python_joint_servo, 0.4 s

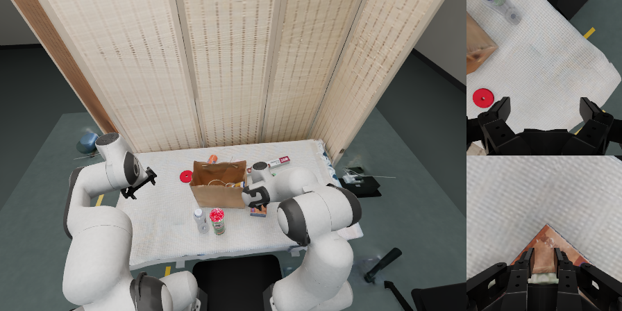R joints 5 15 6 -138 -10 141 122, 438 -168 65, -17 -11 -98, -54 84 0, 26. L joints 19 -26 0 -135 0 108 108, 391 382 373, 0 0 -100, -71 70 0, 85. Camera -55 0 1165, 62 -1 -79, -3 -100 -1
right.servo_j([0.096, 0.262, 0.112, -2.412, -0.174, 2.469, 2.135])
right.gripper.move(0.026)
left.servo_j([0.327, -0.455, -0.004, -2.352, 0.001, 1.893, 1.888])
left.gripper.move(0.085)

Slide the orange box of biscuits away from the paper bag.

right.servo_j([0.092, 0.190, 0.113, -2.544, -0.166, 2.525, 2.132])
